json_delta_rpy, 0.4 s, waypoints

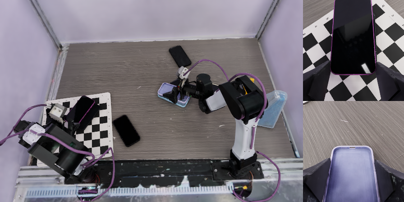R 380 -46 56, 48 86 -19, 87 -49 -4, 75. L 221 396 76, 81 -41 -42, -49 -87 -8, 71. Camera -202 12 948, 50 3 -86, -2 -100 -4

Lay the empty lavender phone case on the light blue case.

{"right": {"position": {"x": 4.7, "y": 2.7, "z": 15.2}, "rotation": {"roll": 1.6, "pitch": -2.7, "yaw": -0.2}, "grip": 0.77}, "left": {"position": {"x": -4.3, "y": -15.9, "z": -16.0}, "rotation": {"roll": -5.4, "pitch": 1.0, "yaw": -0.6}, "grip": 0.67}}
